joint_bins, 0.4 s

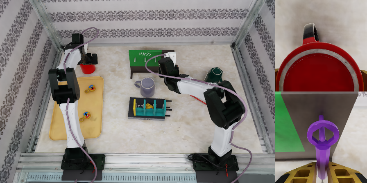R joints 32 108 67 4 29 19, 469 -110 127, 85 -5 -52, -5 -100 2, 12. L joints 5 133 111 -41 -2 0, 558 361 68, 46 8 -88, 10 -99 -4, 92. Camera -185 17 963, 51 3 -86, 1 -100 -3

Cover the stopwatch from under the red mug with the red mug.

127 130 130 128 127 127 0 128 128 128 128 128 128 255
